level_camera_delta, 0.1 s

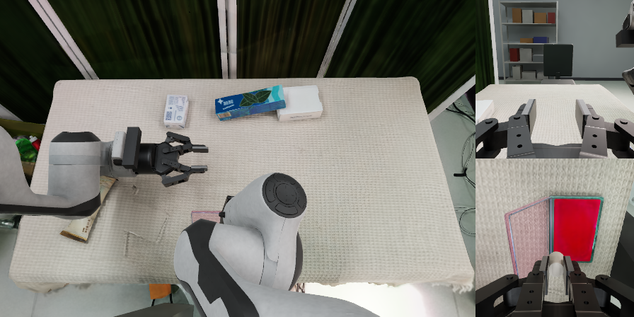R -28 740 114, -30 95 -1, -1 -1 -100, 14. L -84 696 275, 100 -1 0, 0 -1 -100, 40. Camera 859, 1 93 37, 100 -1 0

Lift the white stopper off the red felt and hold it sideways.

R510471536501499533490 L500500500500500500501
